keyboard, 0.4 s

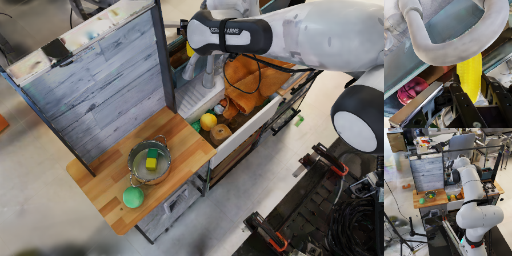R -1 755 701, -35 88 32, -94 -32 -16, 32. Camera 944, 0 89 45, 100 0 0

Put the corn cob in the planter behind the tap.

> f9 w1 x32
